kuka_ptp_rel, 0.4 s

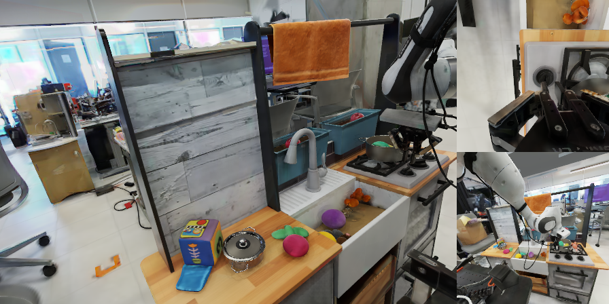R joints -21 63 -12 -83 19 152 43, 615 -373 179, 10 -6 -99, 99 9 9, 19. Camera 245 434 538, 85 -41 -33, -48 -86 -14

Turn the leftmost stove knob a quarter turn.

PTP_REL {A1 -0.40, A2 2.45, A3 0.42, A4 1.89, A5 0.02, A6 0.62, A7 0.09}
